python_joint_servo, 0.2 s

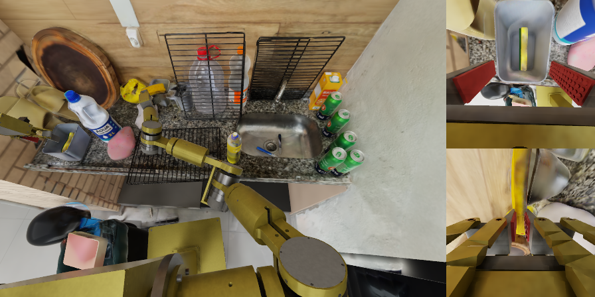R joints -48 108 -152 56 -27 -50 -26, 766 12 290, 87 27 -41, -39 -12 -91, 11. L joints -145 -71 126 -93 -43 116 -33, 566 407 299, 20 -2 -98, -12 -99 -1, 81. Torso joints 219. Base. Camera 94 -281 916, 46 -5 -88, -14 -99 -2
right.servo_j([-0.843, 1.890, -2.645, 0.981, -0.468, -0.870, -0.456])
right.gripper.move(0.011)
left.servo_j([-2.537, -1.244, 2.203, -1.615, -0.748, 2.027, -0.585])
left.gripper.move(0.081)
torso.move(0.219)
base.move(0.000, 0.000, 0.000)

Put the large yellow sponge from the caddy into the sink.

right.servo_j([-0.831, 1.890, -2.644, 1.002, -0.444, -0.895, -0.476])
right.gripper.move(0.008)
left.gripper.move(0.083)
base.move(0.000, 0.000, -0.001)
